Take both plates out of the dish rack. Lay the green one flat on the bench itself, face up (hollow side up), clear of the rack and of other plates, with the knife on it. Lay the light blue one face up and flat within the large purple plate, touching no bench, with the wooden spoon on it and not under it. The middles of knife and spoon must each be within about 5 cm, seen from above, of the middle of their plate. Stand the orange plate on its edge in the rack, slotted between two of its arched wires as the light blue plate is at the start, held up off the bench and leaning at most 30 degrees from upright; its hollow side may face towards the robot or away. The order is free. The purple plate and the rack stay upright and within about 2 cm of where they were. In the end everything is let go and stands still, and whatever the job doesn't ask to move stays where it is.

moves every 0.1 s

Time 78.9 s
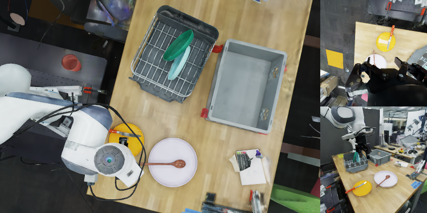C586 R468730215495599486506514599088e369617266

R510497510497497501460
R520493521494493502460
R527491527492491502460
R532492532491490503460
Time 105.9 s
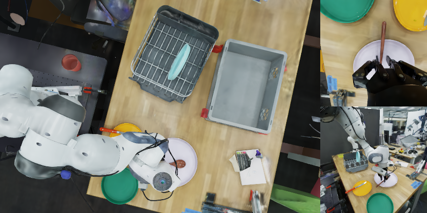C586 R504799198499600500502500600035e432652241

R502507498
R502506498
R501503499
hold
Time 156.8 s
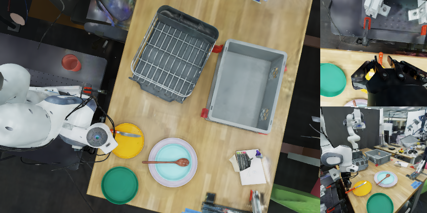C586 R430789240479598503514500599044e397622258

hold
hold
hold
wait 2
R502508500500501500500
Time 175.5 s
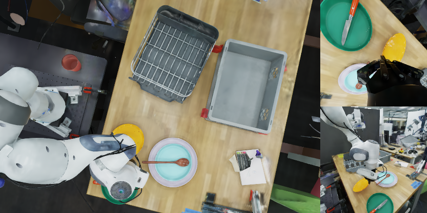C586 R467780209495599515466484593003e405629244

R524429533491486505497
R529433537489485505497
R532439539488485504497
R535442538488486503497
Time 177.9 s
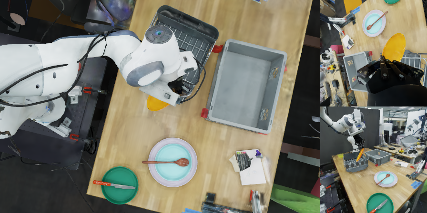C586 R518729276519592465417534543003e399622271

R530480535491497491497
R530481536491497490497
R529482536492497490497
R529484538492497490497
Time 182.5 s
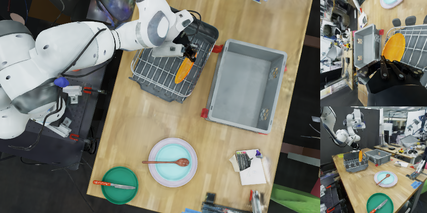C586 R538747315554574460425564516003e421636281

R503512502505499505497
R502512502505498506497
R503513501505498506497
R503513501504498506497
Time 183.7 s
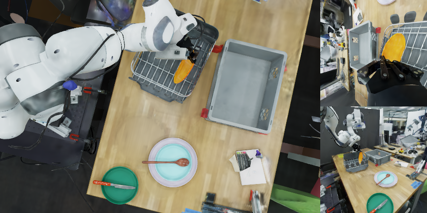C586 R539752315549579463421558518003e425639281

hold
hold
R498501502
R498500503
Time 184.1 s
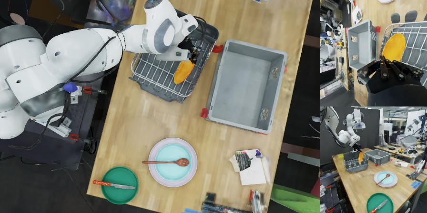C586 R539753315549580465420557518003e425639280

R498500502
hold
hold
R499499498499501500524
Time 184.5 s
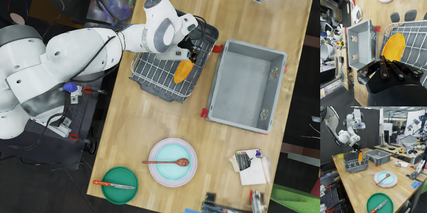C586 R539753316549580465420557518003e425639280

R498499499499501500524
R498498499499501500522
R498497499499501500513
R491487504499501500505
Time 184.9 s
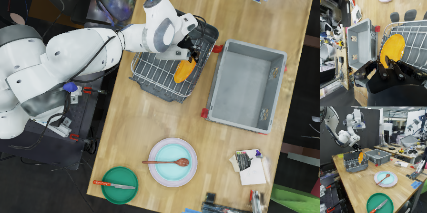C586 R539753316549580465420557519026e425639280

R485476508
R482460509499500499526
R481447506498500499526
R479441502497501499524
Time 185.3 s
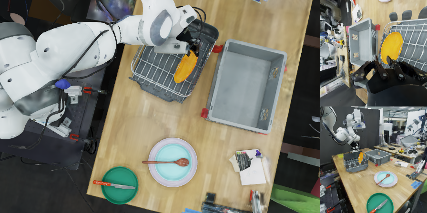C586 R537746321549581467420556519038e422637280

R477440499497501499515
R480457496497501500506
R483475493
R487490490
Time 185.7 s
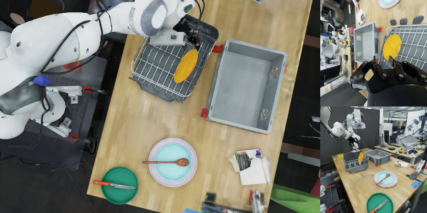C586 R534731323549580466420557519052e414631280

R490499490
R492500491
R493498493
R494496494
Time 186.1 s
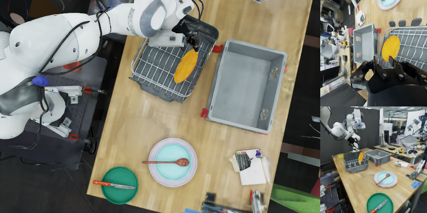C586 R533732322548580465420556519052e414631280

R495495496
R497496497
R498498498
hold
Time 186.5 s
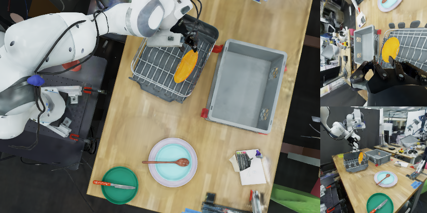C586 R531730321549580464420557518052e412629280

hold
R502501501
R502501501
R502501501
R502501501
R502501501
R502501501
R502501501
R502501501
R502501502
R502501502
R502501502
R502501502
R502501502
R502501502
R502501502
R501501502
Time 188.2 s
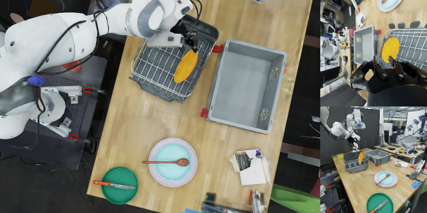C586 R531731320548580464420557519052e412629280

hold
hold
hold
hold
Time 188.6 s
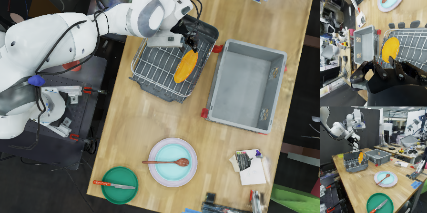C586 R531731320548580464420557519052e412630280

done
